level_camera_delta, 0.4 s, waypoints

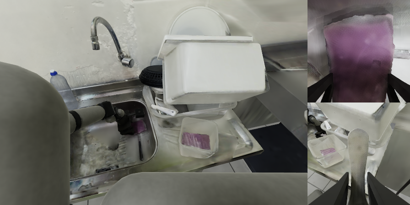R 424 334 203, -61 32 73, 77 0 64, 25. L -118 675 454, 33 94 11, 23 4 -97, 66. Base. Camera 577, 0 73 69, 100 0 0

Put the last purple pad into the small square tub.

R500500500500500500475 L497367448510510500459
